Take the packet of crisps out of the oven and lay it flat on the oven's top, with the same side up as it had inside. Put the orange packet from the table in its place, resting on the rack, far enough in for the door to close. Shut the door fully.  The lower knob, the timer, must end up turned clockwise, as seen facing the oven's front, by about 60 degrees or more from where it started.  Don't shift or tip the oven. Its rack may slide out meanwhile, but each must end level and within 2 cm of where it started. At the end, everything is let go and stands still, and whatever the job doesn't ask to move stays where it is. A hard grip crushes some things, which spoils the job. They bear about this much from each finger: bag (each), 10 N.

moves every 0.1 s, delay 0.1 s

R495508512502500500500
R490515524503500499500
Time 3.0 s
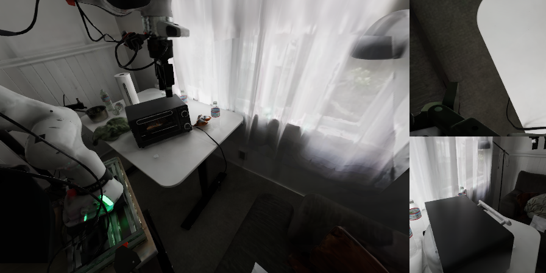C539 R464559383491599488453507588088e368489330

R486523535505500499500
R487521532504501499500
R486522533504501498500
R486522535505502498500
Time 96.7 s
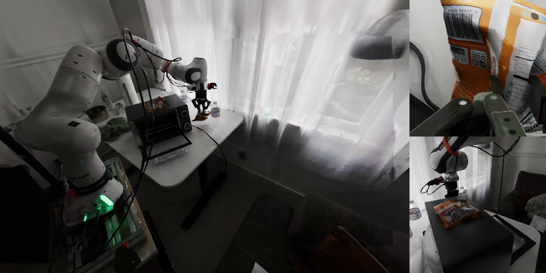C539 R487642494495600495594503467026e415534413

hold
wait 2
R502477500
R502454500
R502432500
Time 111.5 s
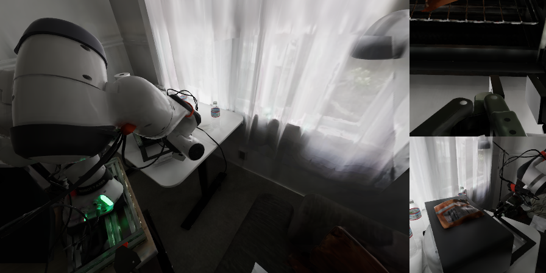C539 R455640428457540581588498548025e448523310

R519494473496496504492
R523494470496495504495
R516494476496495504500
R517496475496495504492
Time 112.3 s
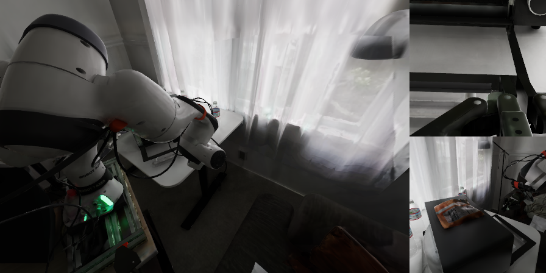C539 R473643413456545577586499550010e448522310

R511519489497494506495
R506526498499494507500
R502533502499494508500
R499525504500495508500
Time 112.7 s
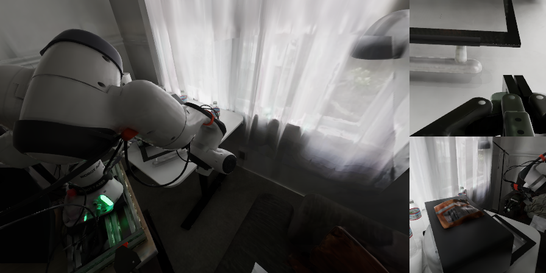C539 R479652409452548574584501554004e452528312

R493519514500496508490
R488513522500497507496
R483505528499497506496
R480501532499497505500
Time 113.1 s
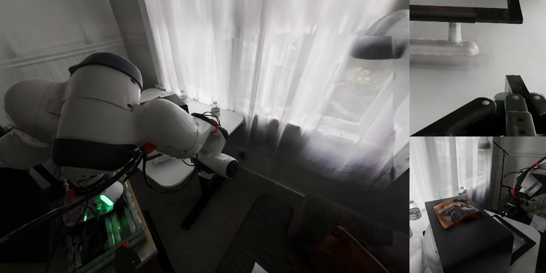C539 R477659415449546573583503556000e457535314

R478497534498498504500
R478494536498499504500
R483490526499500503500
R488487515499500503500e497498496
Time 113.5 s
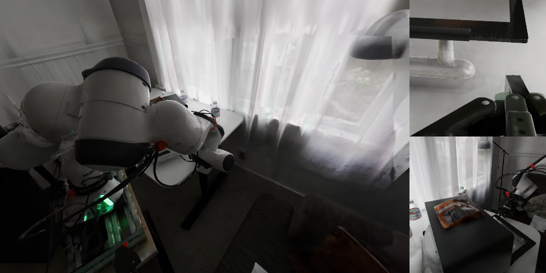C539 R473661423447547571581503558000e460537317

R492479507500501504500
R493473503500502505500
R491464504501502506500
R488457505501501507500
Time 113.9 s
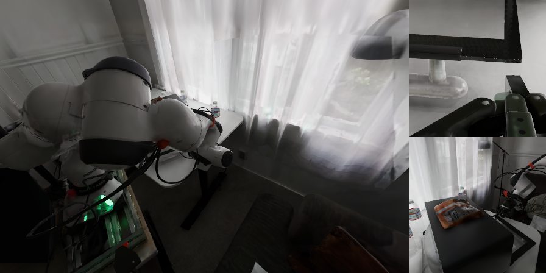C539 R473657425448546572582503557000e459537317

R484448509501501508500
R480441511501500509500
R475436517501500510500
R470433522501499511500
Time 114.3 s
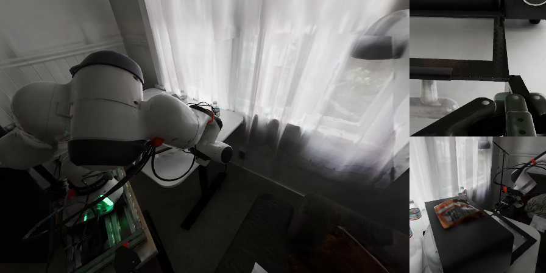C539 R473645430448541575584505555000e457533316

R464435528501499511500
R460439532501498511500e485477498
R458448533501498511500e490484499
R458456533501498511500
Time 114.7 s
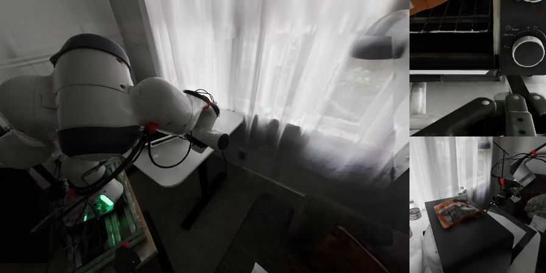C539 R468632440446535577583508555000e455528316

R464468526501499510500
R466475525500499509500
R470480526500500508500
R473482526500500508500
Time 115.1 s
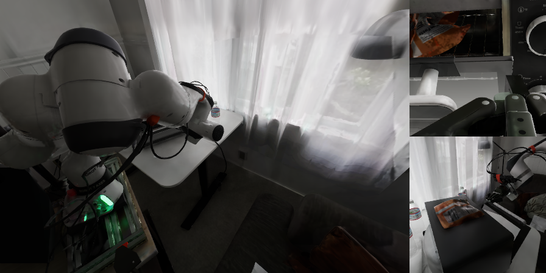C539 R460625449444531577582512555000e455528318

R475484525500500507500
R478486522500500507500
R480486519501500507500
R480486518501500507500
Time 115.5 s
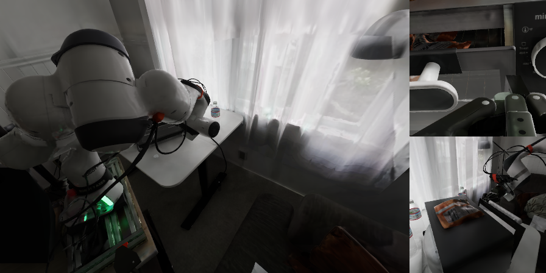C539 R457624454444529577583514555000e457529320

R481486516501500506500
R482487515501499506500
R482487514501499506500
R483487513500499506500
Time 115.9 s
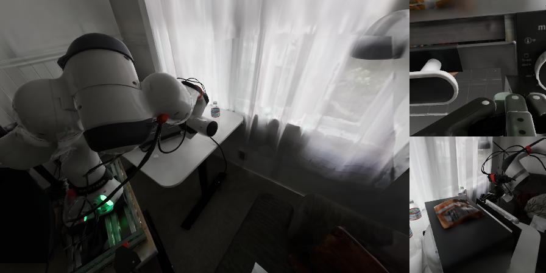C539 R455624457443528578582514555000e458530321

R486487512500500505500
R489488509500500505500
R491488506500500504500
R492488504500500504500
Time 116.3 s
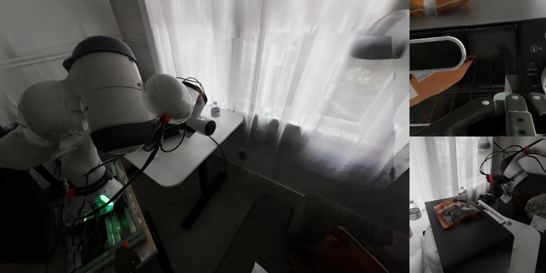C539 R453624459443527578582515555000e459532322

R493488504500500504500
R492487503500500504500
R492487503500500504500
R493489502500500504500
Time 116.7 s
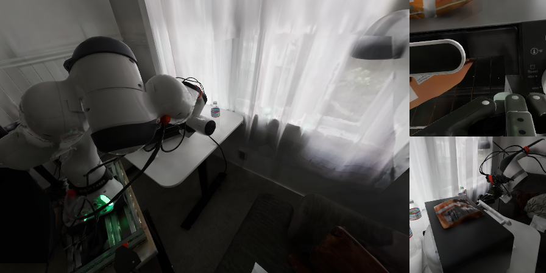C539 R452623460443526578582516555000e459532322

R495492500
R496496497
R498498497
R499500497
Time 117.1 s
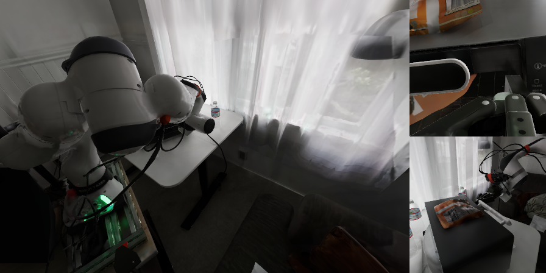C539 R451621460442525578582518555000e458532321

hold
hold
hold
hold
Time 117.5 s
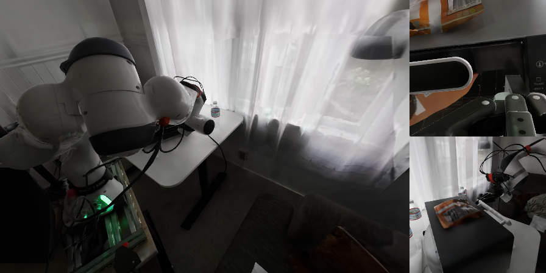C539 R451621460442524578582519555000e458532320

hold
R509508492500502501514
R519516484500504503513
R529523477500506505510
R532533481500508507518
